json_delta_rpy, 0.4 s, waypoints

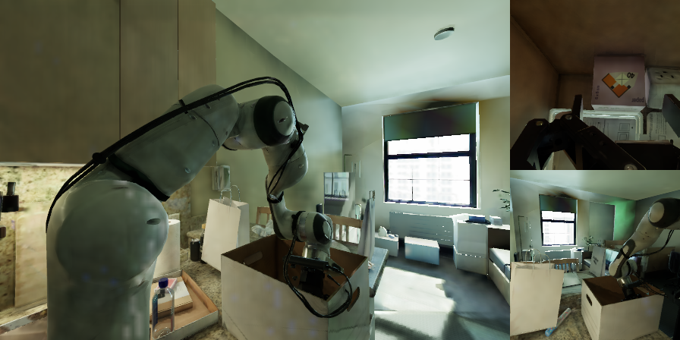R 440 -97 98, -63 -4 -78, 7 99 -11, 78. Camera -105 -336 541, 80 59 1, 59 -80 -1

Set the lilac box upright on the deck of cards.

{"arm": {"position": {"x": -10.8, "y": -3.3, "z": -36.9}, "rotation": {"roll": -1.4, "pitch": -3.1, "yaw": 1.3}}}
